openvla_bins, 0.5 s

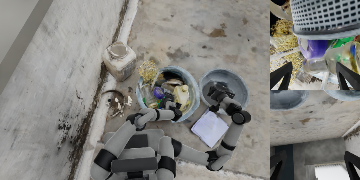R 516 1 939, 19 -47 86, -93 -36 1, 89. L 213 62 1145, -18 -24 95, -38 91 16, 69. Camera 1404, -1 -36 -93

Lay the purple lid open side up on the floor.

128 128 128 128 128 128 254 127 128 128 128 128 127 195
